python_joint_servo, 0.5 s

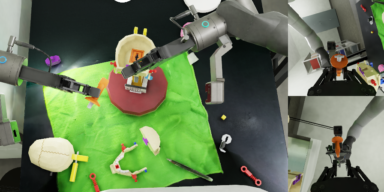R joints 69 34 -89 -74 -78 -56 -62, 344 44 296, -44 90 -2, -25 -10 96, 19. L joints -75 68 96 -96 78 -55 57, 308 107 285, -24 -95 -21, 28 14 -95, 12. Camera 105 19 891, 30 -1 -95, -3 -100 0
right.servo_j([1.203, 0.592, -1.547, -1.292, -1.358, -0.985, -1.087])
right.gripper.move(0.019)
left.servo_j([-1.304, 1.178, 1.681, -1.677, 1.355, -0.954, 0.993])
left.gripper.move(0.012)

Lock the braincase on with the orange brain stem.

right.servo_j([1.276, 0.575, -1.625, -1.282, -1.360, -0.943, -1.116])
left.servo_j([-1.305, 1.146, 1.680, -1.653, 1.387, -0.946, 1.054])
left.gripper.move(0.000)
